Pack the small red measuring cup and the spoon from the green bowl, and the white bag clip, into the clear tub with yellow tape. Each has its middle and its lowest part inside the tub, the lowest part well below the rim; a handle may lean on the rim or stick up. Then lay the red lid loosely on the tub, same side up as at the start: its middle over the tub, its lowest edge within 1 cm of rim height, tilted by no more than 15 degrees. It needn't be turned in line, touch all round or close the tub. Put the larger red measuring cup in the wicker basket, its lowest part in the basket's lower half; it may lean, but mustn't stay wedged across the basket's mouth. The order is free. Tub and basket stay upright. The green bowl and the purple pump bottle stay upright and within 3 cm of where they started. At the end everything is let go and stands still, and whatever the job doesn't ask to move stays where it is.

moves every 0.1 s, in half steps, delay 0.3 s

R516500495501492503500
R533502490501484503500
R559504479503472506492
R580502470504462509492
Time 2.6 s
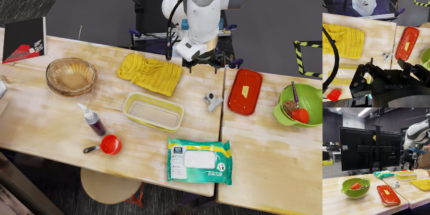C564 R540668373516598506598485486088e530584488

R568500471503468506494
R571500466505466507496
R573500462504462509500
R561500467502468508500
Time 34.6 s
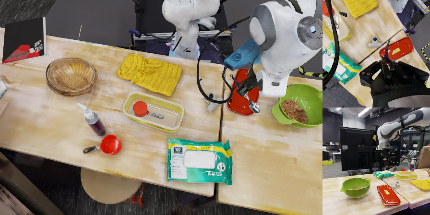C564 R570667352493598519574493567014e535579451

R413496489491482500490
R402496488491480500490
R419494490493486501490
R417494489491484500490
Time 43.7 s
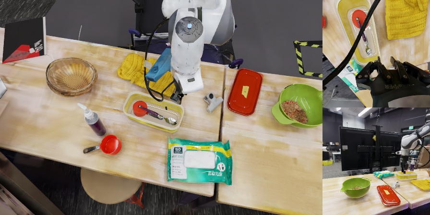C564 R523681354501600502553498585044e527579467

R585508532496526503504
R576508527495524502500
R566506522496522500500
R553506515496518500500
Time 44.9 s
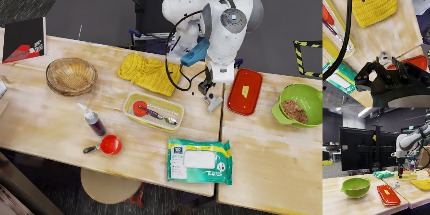C564 R548684365500600503569498572053e529580476

R517502498495508502500
R512502495496506500500
R507502495494506499500
R506502494494506499500
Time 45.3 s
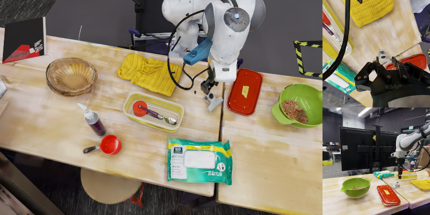C564 R550684366500600503571498571053e529581477

R506502494496506500500
R505502496496504500500
R504500497
hold
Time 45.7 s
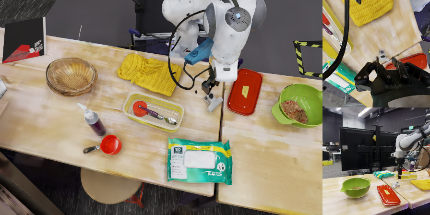C564 R551684365500600501572499570053e529581477

hold
hold
hold
hold
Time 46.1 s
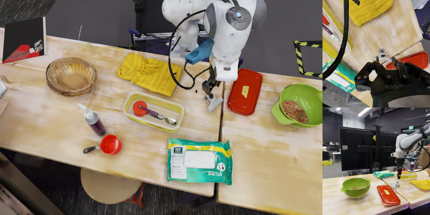C564 R551684365500600500572500569053e529581477

hold
R498518499
R497536501500496500500
R497554501
R498560499
R499558497502494501500
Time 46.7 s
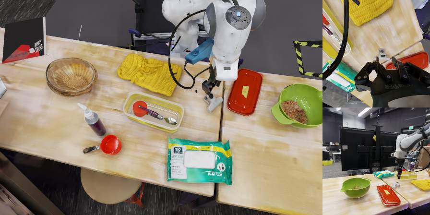C564 R551685365500600499573500569053e529581477

R500550496504494502500
R500536496502494501500
R499530493502494501500
R498526495502494501500
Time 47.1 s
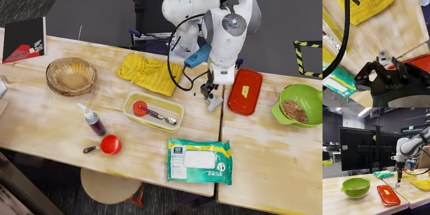C564 R551693366500600499573500569053e530580475

R498524495502494501500
R498524495502494501500
R498526495502494501500
R498524495502494501500
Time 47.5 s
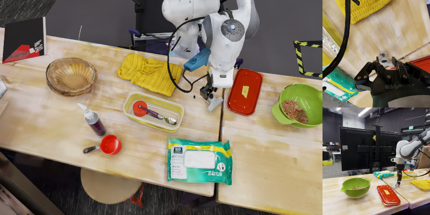C564 R551697366500600499572500569053e530580473

R498520495502494501500
R498514495502494501500
R498508495502494501460
R498506495502494501460
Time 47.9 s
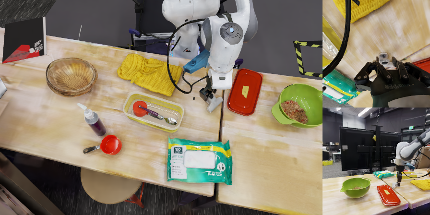C564 R551699366500600499572500569053e530579471

R498506495502494501460
R498504495502494501460
R498504495502496501466
R498504495502498501466
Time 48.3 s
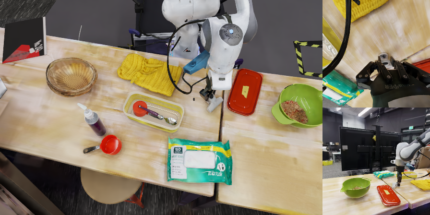C564 R551700366500600499572500570034e530579471

R497504496502500501466
R499504497
R498504499
R498504499
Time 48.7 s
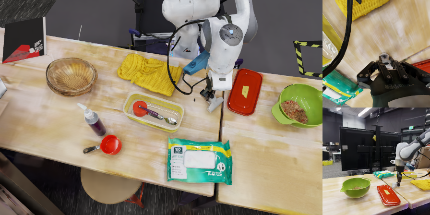C564 R551700365500600499570500571034e530579470

R497504501
R497504501
R497504501
R497504501
R497504501
R497504501
R497504501
R497504501
R497504501
R492480498502504501490
R485458494502508501490
R465428485502522501490
R445402479502536501490
R429392475500548500490
R420394475500554500490
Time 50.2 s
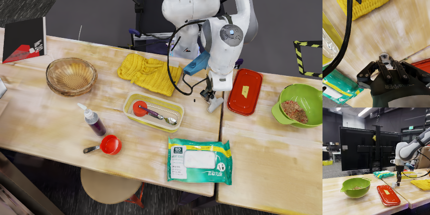C564 R551698364500600500572500569034e531579470

R418404476501556503490
R418416476501556503490
R418428476503558504490
R418436476504558502490
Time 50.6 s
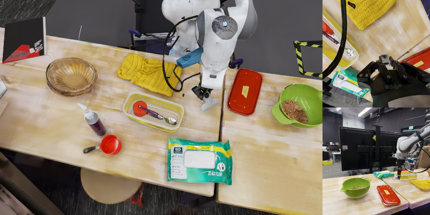C564 R540684358501600499586499551034e531580472

R418448474504558502490
R418458471504558502490
R419472470504558502490
R420482471505558503490
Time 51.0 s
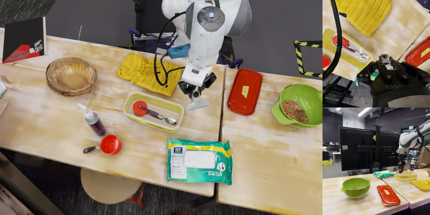C564 R529676353501600498597499526034e532579471

R420494471505558503490
R420502471504556500490
R427522472504554502490
R429540471502550501490
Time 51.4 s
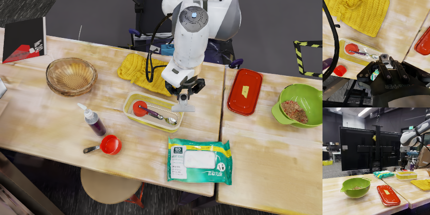C564 R518674348501600498600499498034e532579466

R449536477501536503490
R466542484501526503490
R476540489501518503490
R481536492501516503490
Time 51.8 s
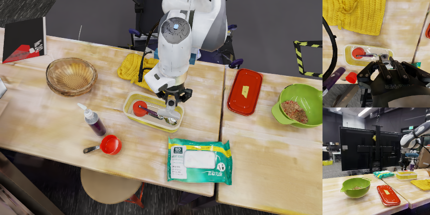C564 R508680344501600499597499476034e530578458

R483532498500514504490
R485528503500510504490
R487522507498508504490
R491516509498506504490
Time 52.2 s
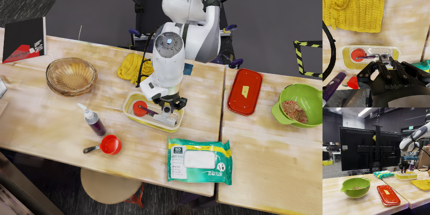C564 R506687342501600500595499469034e529579452

R491512509498506504490
R493510510499506502490
R493510510499506502490
R491510509499506502490
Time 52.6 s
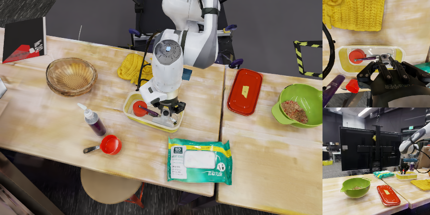C564 R506692342501600500595499469034e528579450

R491506509498506504490
R493500510498506504490
R493494510498506504490
R493492510499506502490
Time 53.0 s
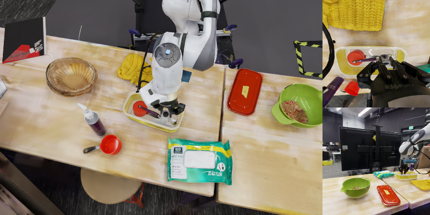C564 R505695342501600500595499468034e528579449

R494492511
R494492511
R494492511
R494492511
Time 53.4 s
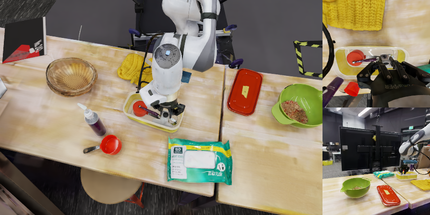C564 R505695341501600500595499468034e528579448

R498492508
R502494505
R504494502
R504498502
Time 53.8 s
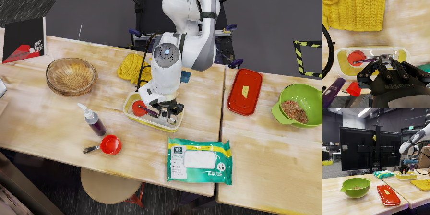C564 R504695342500600500594500466034e528579449

hold
hold
hold
hold
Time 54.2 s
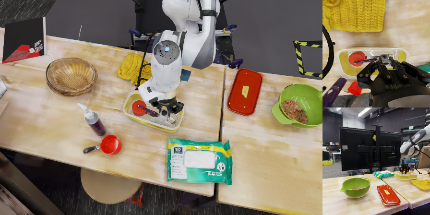C564 R504694343500600499594500466034e528579450

hold
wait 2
R499500497500500500514
R501500498500500500514
R501500498500500500514
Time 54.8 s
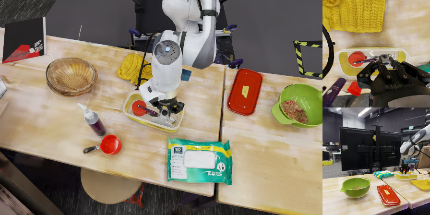C564 R504694343500600499594500466034e528579450

R501500498500500500508
hold
hold
hold
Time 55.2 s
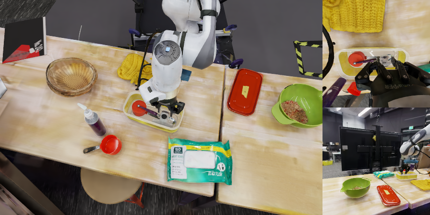C564 R504694343500600499594500466048e528579450

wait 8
R492476493501504503500
R488454489500510504500
R471438478501524507505
R458430473500538509505
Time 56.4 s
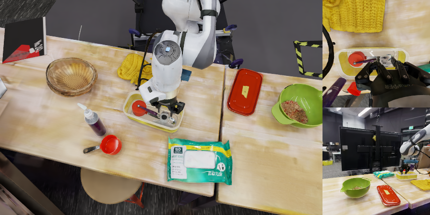C564 R504694343500600499594500465047e528579450

R446438469501546512508
R438450467501550512500
R436466463503552511508
R435478460503554511500
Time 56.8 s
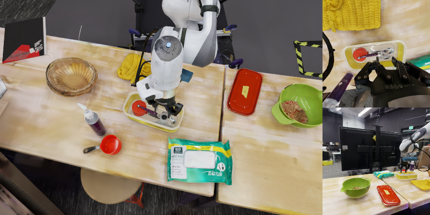C564 R500685338495600497587503451053e528579450

R437488457505554512507
R436492454505554512500
R439498453505554512507
R437500452503554511500
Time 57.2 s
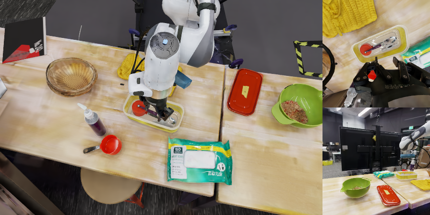C564 R490679333488599498570507429061e527579446

R437506452503554511507
R436508454503556511500
R436512454503556511507
R436514454503556511500
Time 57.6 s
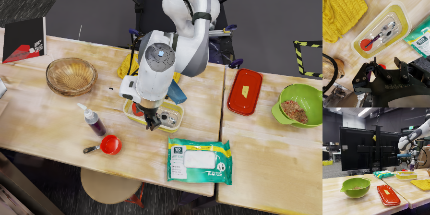C564 R482678326481598501548510413069e525581438

R434518453503554511506
R434522453503554511500
R434526453503554511507
R438526455503552511500
